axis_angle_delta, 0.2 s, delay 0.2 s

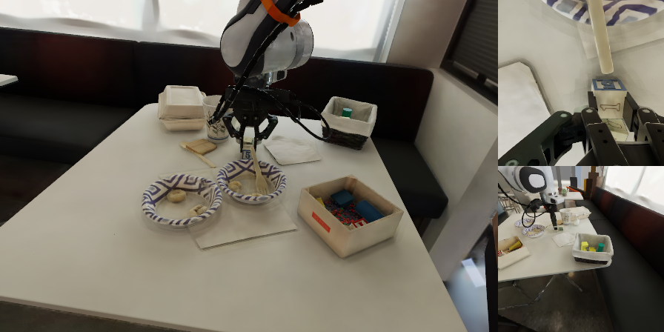R 660 -169 29, 0 -1 -100, 84 54 -1, 30. Camera 312 409 397, 43 -73 -53, -84 -54 6

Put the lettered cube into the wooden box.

position: -0.8 0.5 6.2; rotation: 0.46 0.88 -0.12 1.9; gripper: 0.0
